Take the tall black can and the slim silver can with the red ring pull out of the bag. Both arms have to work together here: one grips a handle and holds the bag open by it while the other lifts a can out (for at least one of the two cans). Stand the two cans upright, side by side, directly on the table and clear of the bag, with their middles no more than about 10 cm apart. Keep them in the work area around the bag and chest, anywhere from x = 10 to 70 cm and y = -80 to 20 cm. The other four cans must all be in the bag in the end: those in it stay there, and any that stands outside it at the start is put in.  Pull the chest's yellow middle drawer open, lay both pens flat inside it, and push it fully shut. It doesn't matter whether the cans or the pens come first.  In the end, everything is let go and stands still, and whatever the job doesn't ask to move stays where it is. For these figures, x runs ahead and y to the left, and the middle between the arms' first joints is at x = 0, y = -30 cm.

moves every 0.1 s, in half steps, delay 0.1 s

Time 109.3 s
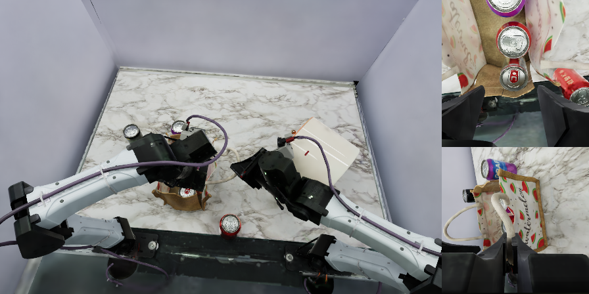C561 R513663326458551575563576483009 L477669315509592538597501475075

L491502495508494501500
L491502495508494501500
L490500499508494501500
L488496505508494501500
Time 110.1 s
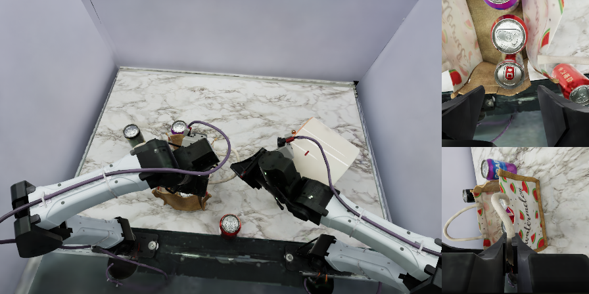C561 R513663326458551575563576483009 L478671312509592538597501475075

L489492507508496501500
L492496505
L494498503
L496502500
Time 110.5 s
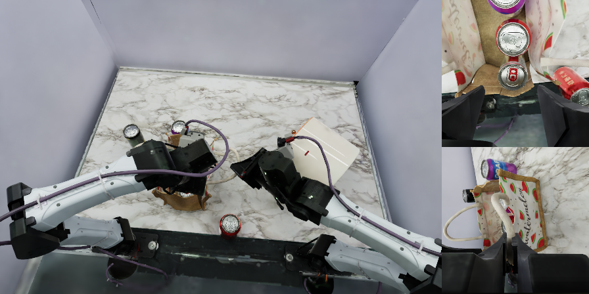C561 R513663326458551575563576483009 L477669313509590542597501477075

L496502498
L498502498
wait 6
L502508500
L506516501
L510526503500500498500
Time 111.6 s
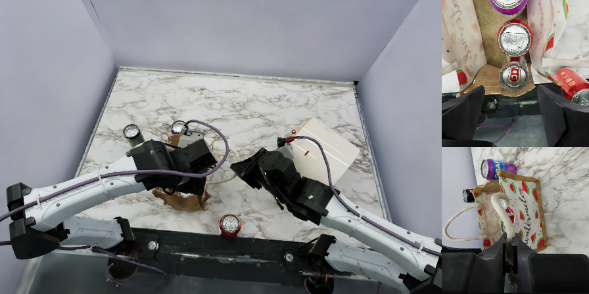C561 R513663326458551575563576483009 L476670313508590542597502477075

L515534505
L519536506501500494500
L521534506503500492500
L521532506503500492500
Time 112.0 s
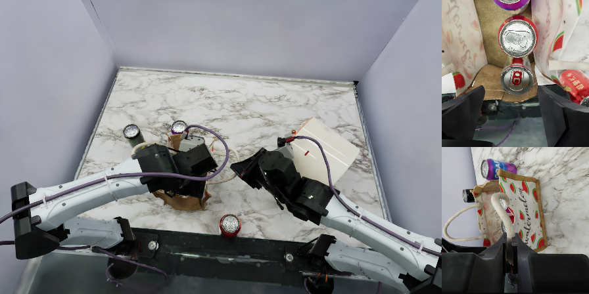C561 R513663326458551575563576483009 L475675313505591541597505477075

L521526504503500492500
L519518504503500490500
L516514502503500492500
L514514503503500492500
